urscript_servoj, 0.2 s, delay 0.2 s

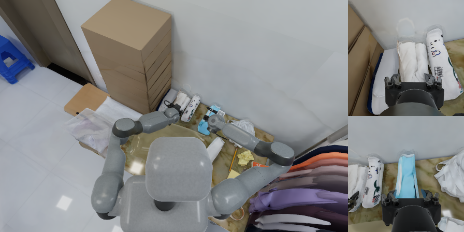R joints 14 30 -68 100 137 -1 56, 575 -298 112, 51 -8 -86, -45 -87 -19, 77. L joints -12 -87 80 -51 -94 23 -30, 718 -67 56, 70 -16 -70, -46 -85 -27, 75. Camera -103 -16 1359, 50 -2 -87, 0 -100 2
servoj([0.2483, 0.5217, -1.1855, 1.7491, 2.3890, -0.0113, 0.9709]) # right
rq_move(35) # right
servoj([-0.2066, -1.5127, 1.4016, -0.8946, -1.6396, 0.3998, -0.5322]) # left
rq_move(41) # left

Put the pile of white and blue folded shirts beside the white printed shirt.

servoj([0.3557, 0.4397, -1.1397, 1.7634, 2.5113, -0.1748, 1.0876]) # right
rq_move(36) # right
servoj([-0.2728, -1.3579, 1.3221, -1.2125, -1.6921, 0.4730, -0.7075]) # left
rq_move(39) # left
